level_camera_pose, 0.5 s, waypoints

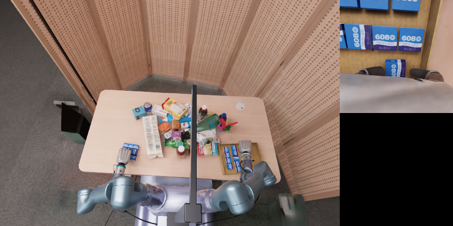R 527 1284 453, 1 100 3, -10 -3 100, 43, tips -28 92 115, -46 131 134, -46 75 91, -54 66 72, -70 68 55. L -288 1275 395, 3 98 21, 17 -21 96, 32, tips -4 93 118, 12 124 139, 18 75 88, 38 80 89, 57 85 83. Camera 1308, 0 86 51, 100 -1 0
R632821363501600503490497600043t500500500i500500500m500500500r500500500l500500500 L428819349503598521517479596032t500500500i500500500m500500500r500500500l500500500

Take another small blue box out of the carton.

R632822360500600501491499600050i500499500 L428819349503598520516479597012t500499501i500501500
